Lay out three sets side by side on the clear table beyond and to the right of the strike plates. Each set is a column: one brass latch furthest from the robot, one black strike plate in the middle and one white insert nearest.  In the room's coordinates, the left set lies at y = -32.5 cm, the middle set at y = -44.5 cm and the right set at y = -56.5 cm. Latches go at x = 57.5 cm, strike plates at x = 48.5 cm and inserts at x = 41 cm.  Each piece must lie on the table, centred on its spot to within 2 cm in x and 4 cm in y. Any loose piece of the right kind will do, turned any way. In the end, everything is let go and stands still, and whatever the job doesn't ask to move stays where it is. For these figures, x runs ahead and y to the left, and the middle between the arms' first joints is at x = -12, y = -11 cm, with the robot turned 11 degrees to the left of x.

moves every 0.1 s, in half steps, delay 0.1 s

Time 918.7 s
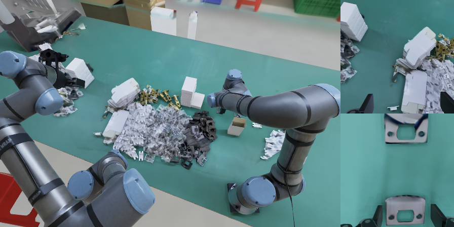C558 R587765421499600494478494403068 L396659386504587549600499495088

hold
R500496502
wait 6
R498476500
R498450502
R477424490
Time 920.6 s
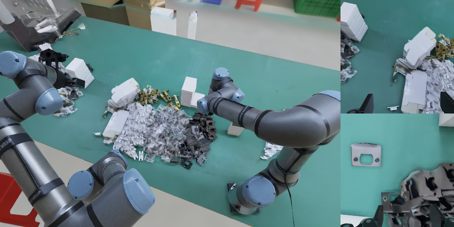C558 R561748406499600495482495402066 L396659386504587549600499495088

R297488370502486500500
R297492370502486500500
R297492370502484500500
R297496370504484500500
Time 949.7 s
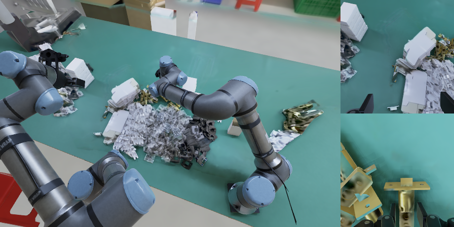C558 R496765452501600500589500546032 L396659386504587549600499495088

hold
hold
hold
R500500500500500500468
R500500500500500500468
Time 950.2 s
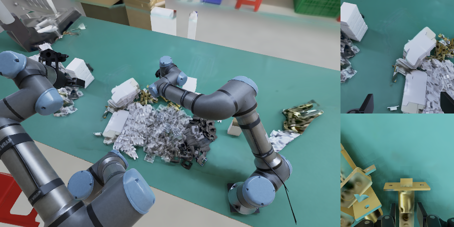C558 R496765452501600500589500546032 L396659386504587549600499495088

R500500500500500500468
hold
R500482500500500500479
R500466500500500500479
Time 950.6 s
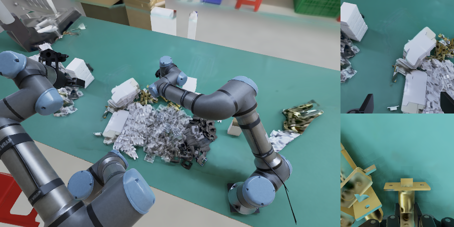C558 R496765452501600500589500546021 L396659386504587549600499495088

R500436500500500500479
R498408502
R498404502
R498410502
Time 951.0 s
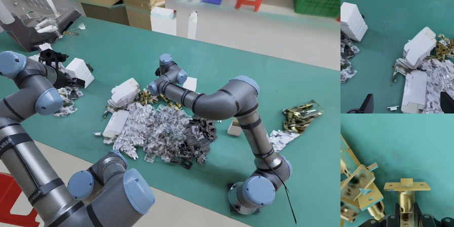C558 R496760452501600499589500546021 L396659386504587549600499495088

R498432502
R498454502
R498470502
R498482502
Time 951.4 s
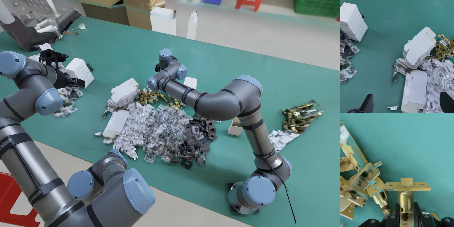C558 R496752452501600499589500546021 L396659386504587549600499495088

R498486502
R498490502
R498492502
R498494502
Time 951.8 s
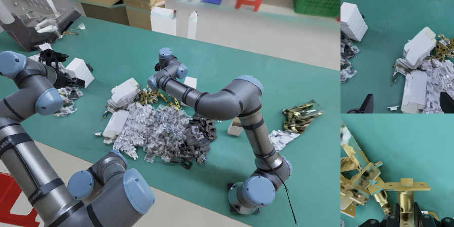C558 R496750452501600499589500546021 L396659386504587549600499495088

hold
hold
hold
hold
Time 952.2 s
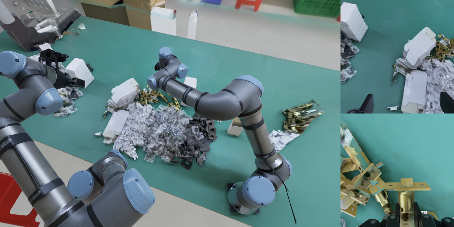C558 R496750452500600500589500546021 L396659386504587549600499495088

hold
R502476500
R502452500500504500490
R504398500500510500490
R506352500500514500490
R532322501500520500490
R557306505500524500490
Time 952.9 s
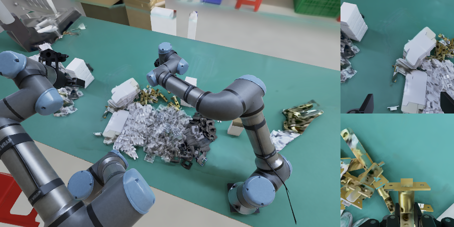C558 R496739452501600500590500543021 L396659386504587549600499495088

R603320508500528500490
R641338511500532500490
R677374510500536500490
R701402510500538500490
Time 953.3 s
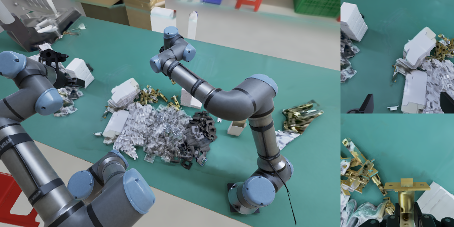C558 R506718453501600500594500533021 L396659386504587549600499495088

R719444502500538500490
R728480493500540500490
R727520483500540500490
R723552476500540500490
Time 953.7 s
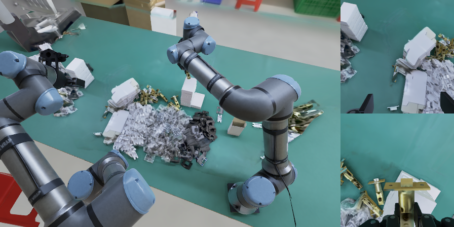C558 R531709454500600500598500517021 L396659386504587549600499495088

R714584466500540500490
R708604461500540500490
R699620458500538500490
R695632456500536500490
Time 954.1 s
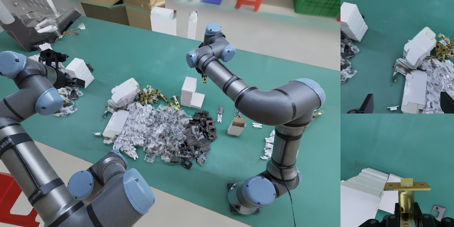C558 R557717451500600500600500501021 L396659386504587549600499495088

R683646457500534500490
R675656458500532500490
R642676464500528500490
R610692471500524500490
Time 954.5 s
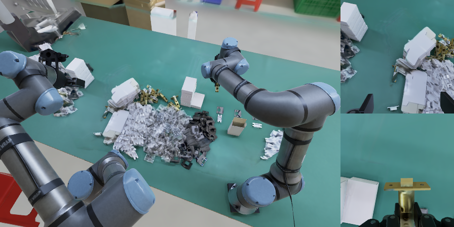C558 R579734446500600500599500486021 L396659386504587549600499495088

R572682478500516500490
R543664484500510500490
R525624490500506500490
R513592493
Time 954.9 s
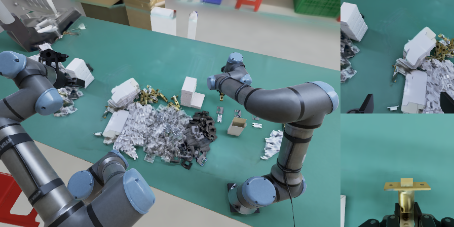C558 R590755444500600500598500479021 L396659386504587549600499495088

R508560495
R504538496
R504522496
R502514498
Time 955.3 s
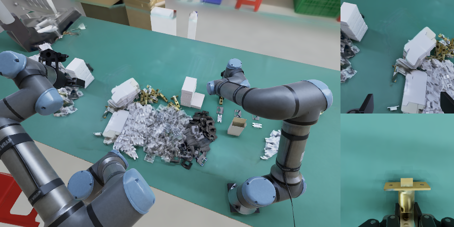C558 R591762443500600501598500478021 L396659386504587549600499495088

R502510498
R502508498
R502506498
R502504498
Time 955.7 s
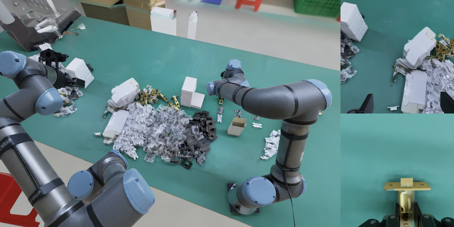C558 R591764443500600501598500478021 L396659386504587549600499495088

hold
hold
hold
hold
R500498500500500500521
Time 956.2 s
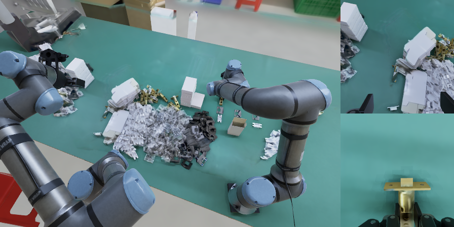C558 R591764443500600500597500478021 L396659386504587549600499495088

R500496500500500500521
R500496500500500500521
R500496500500500500521
R500496500500500500516
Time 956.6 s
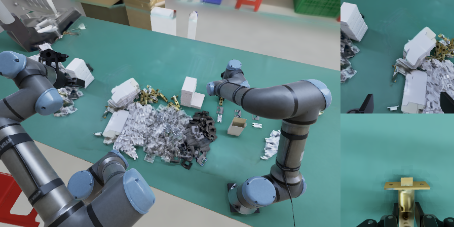C558 R591764443500600500597500478034 L396659386504587549600499495088

R500496502
R500496502
hold
hold
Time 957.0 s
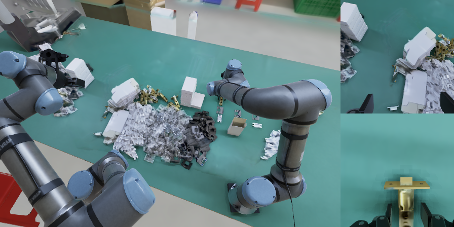C558 R591764443500600500597500478042 L396659386504587549600499495088

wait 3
R498478500
R498454500
R480408500498490500476
R464370497498480500476
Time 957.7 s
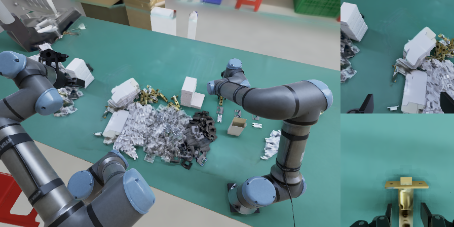C558 R591762443500600500597500478042 L396659386504587549600499495088

R427346496498460500476
R399334496498444498490
R371334494496426498489
R353336496496412498500
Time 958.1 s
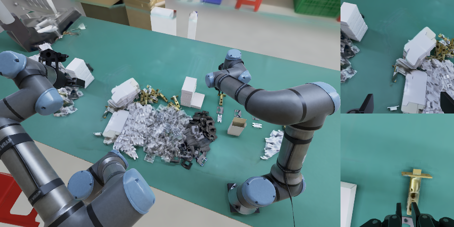C558 R584744443500600499600500492018 L396659386504587549600499495088

R339344495496400498500
R329352496494392498500
R319366499494384498500
R311376501494378498500
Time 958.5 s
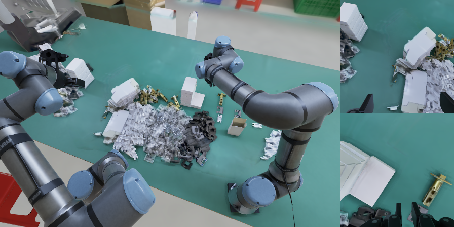C558 R565726443502600498595499531018 L396659386504587549600499495088

R302402504494374498500
R292426505494372498500
R286466507494370498500
R282500508494372497500
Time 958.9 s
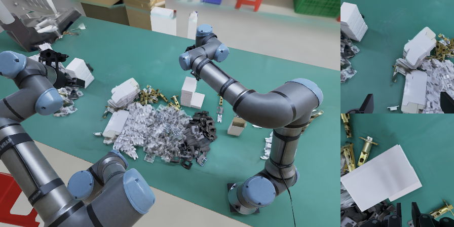C558 R542712444504600497567500574018 L396659386504587549600499495088

R290546507494376497500
R298582506494380497500
R326622504494388497500
R350654502494394498500
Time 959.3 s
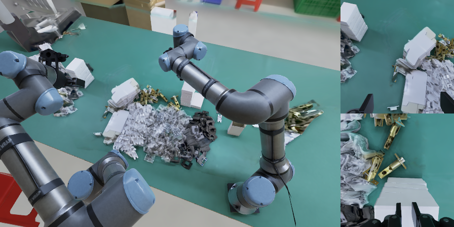C558 R517715445506600497521502598018 L396659386504587549600499495088

R396678500494406498500
R434692497496416498500
R466674497496438498500
R488650495498456498500
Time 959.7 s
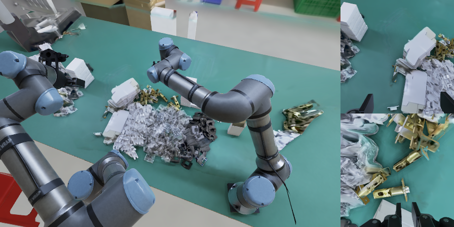C558 R502734446508600498481503598018 L396659386504587549600499495088

R496604494498474498500
R500568496498486498500
R502540496498492498500
R502524496
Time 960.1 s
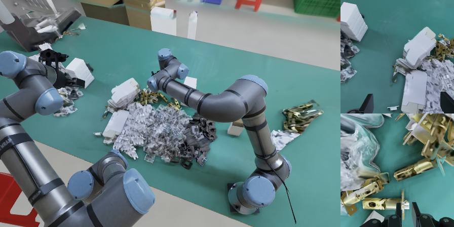C558 R501748445508600498467504594018 L396659386504587549600499495088

R502514498
R500510498
R500508498
R500506498
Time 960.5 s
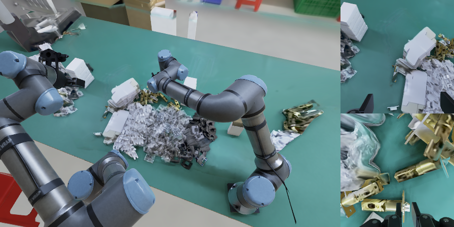C558 R501749445509600498466505594018 L396659386504587549600499495088

hold
hold
hold
hold
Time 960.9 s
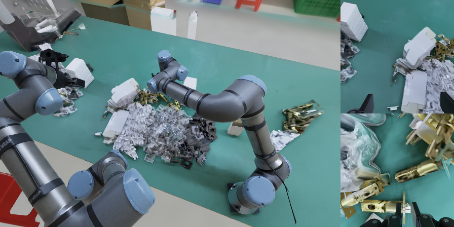C558 R501750445509600498466505594018 L396659386504587549600499495088

hold
R502518500
R504538500
R506562500500502502500
R508584499
R508578499
R508566499
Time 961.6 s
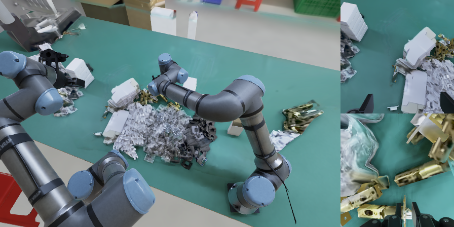C558 R502757445509600498466505594018 L396659386504587549600499495088

R506550498
R506538498
R504526500
R504516500
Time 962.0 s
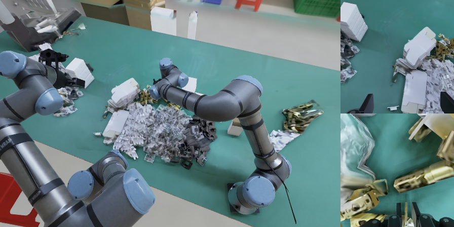C558 R502763444508600498466505594018 L396659386504587549600499495088

R502510500
R502504500
hold
hold
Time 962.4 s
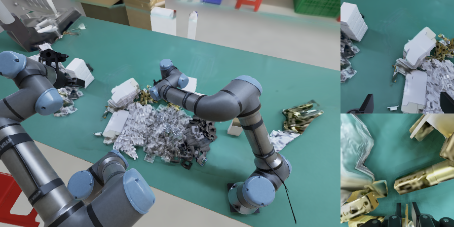C558 R503765444508600498466505594018 L396659386504587549600499495088

hold
R500502500500500500482
R500502500500500500482
R500502500500500500482
hold
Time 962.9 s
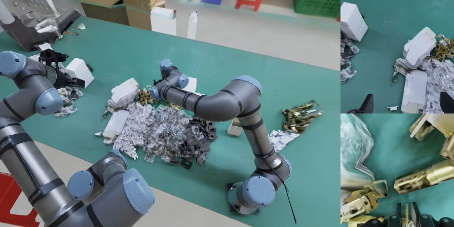C558 R503765444508600498467505594012 L396659386504587549600499495088

R498482500500500500494
R496464500
R494436502
R490408503
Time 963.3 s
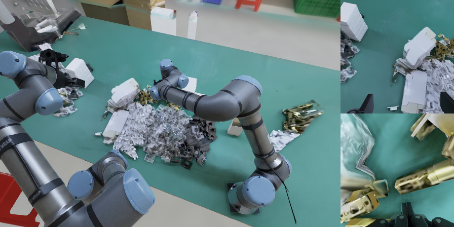C558 R503765444509600497467505594003 L396659386504587549600499495088

R490404505
R490410503
R492434503
R494454500
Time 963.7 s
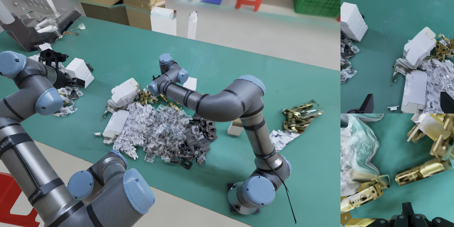C558 R502756445509600497467505594003 L396659386504587549600499495088

R496472500
R496482500
R496486500
R496488500
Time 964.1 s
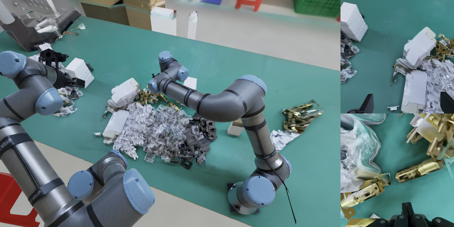C558 R502751445509600497467505594003 L396659386504587549600499495088

R496490500
R498494500
hold
hold
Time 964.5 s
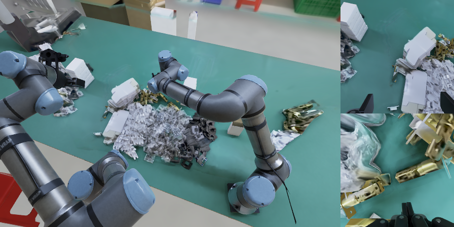C558 R501750445508600498467505594003 L396659386504587549600499495088

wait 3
R498476502
R496452502500504498497
R494398502500508498497
R490350503500510500497
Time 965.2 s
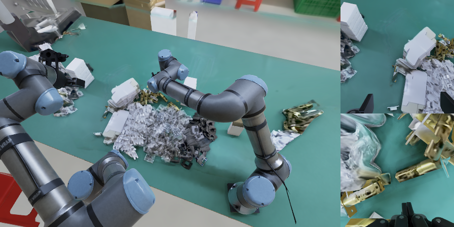C558 R501748445508600498467505594003 L396659386504587549600499495088

R502316502500514500497
R514296499500516500497
R559312491500520500497
R603332486500522500497
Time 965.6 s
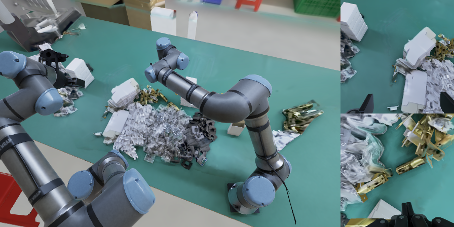C558 R501728445508600497472505596003 L396659386504587549600499495088

R651376482500524500497
R687412481500526500497
R711460483500526500497
R724496486500528500497
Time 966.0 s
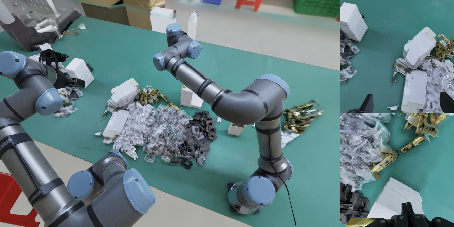C558 R517711444508600497481505598003 L396659386504587549600499495088

R726530492500528500497
R727554498500530500497
R723576502500530500497
R719588506500530500497
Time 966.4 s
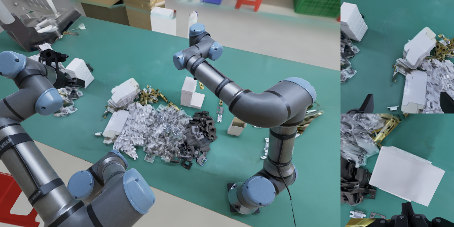C558 R540712443508600496492505600003 L396659386504587549600499495088

R718600510500528500497
R714606513500528500497
R712610513500526498497
R710614515500526498497
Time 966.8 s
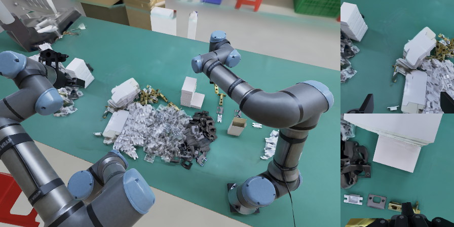C558 R569724444507600495505504600003 L396659386504587549600499495088

R710620513500524498497
R708624513498522500497
R696634512498520500497
R685644509498518500497
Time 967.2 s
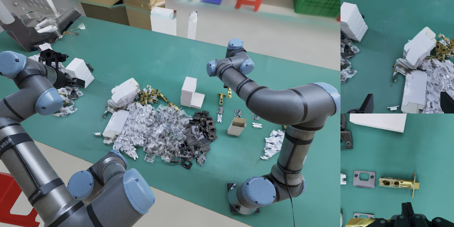C558 R594737446507600495516504599003 L396659386504587549600499495088

R643648504500514500497
R604648500500508500497
R566622497
R538596495
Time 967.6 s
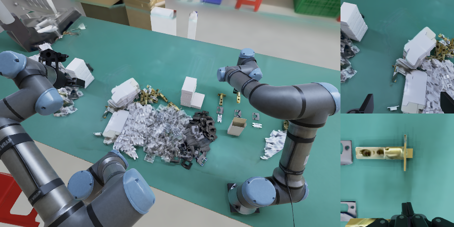C558 R612754447506600494522504598003 L396659386504587549600499495088

R522562494
R512538495
R506522496
R504514496
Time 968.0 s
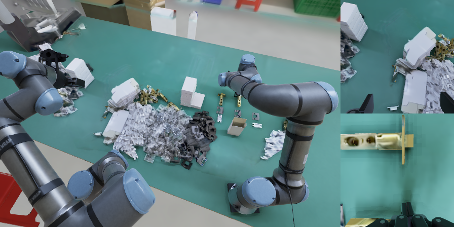C558 R616762447506600495522504597003 L396659386504587549600499495088

R504510498
R502508498
R502504498
hold
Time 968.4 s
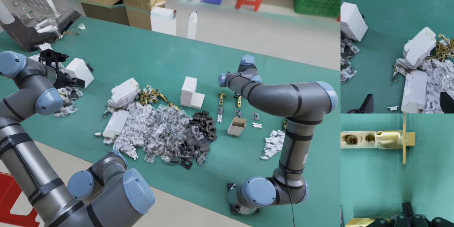C558 R616764447506600494522504597003 L396659386504587549600499495088

hold
hold
R500496500500500500517
R500496500500500500517
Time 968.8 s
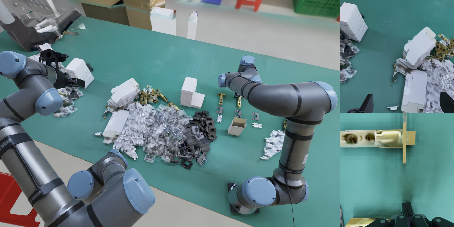C558 R616764447506600494522504597003 L396659386504587549600499495088

R500496500500500500517
R498496502500500500517
R498496502500500500507
R498496502
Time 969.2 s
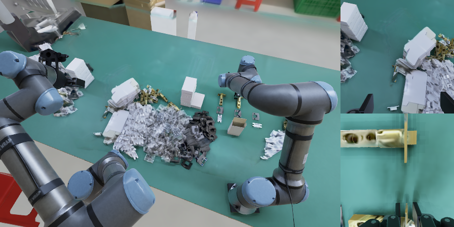C558 R616764446506600494522505597020 L396659386504587549600499495088

R498496502
hold
hold
hold
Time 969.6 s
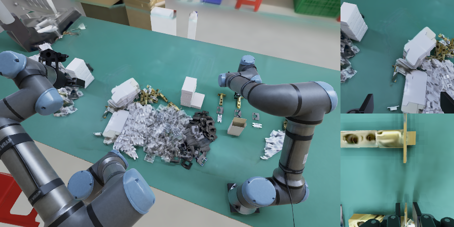C558 R616764447506600494522505597020 L396659386504587549600499495088

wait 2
R498476502
R496450504
R470410502500504500514
R444378503500506498514
R400366498500510498514
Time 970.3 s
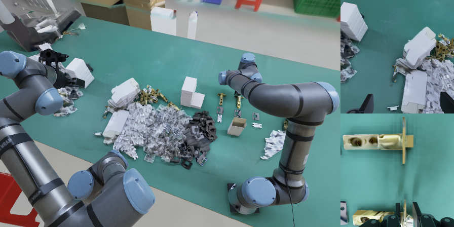C558 R615760447506600494522505597020 L396659386504587549600499495088

R361362493500512496514
R333368490500516494500
R312374487502518494500
R302380486502522494500
